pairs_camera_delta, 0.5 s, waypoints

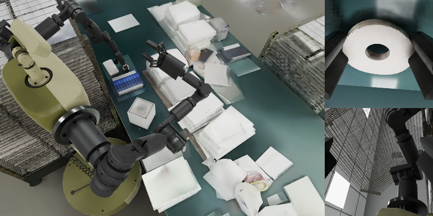R -78 -280 988, -82 -57 3, -33 52 79, 66. L -284 -311 1618, 19 42 89, -52 -72 45, 48. Camera 1235, 0 -52 -85

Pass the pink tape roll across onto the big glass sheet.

R: position x=-2 y=-1 z=+0 rotation rx=-0.1 ry=-0.1 rz=-0.1 grip=+3 | L: position x=+0 y=+2 z=+3 rotation rx=-0.2 ry=-0.1 rz=+0.0 grip=-24
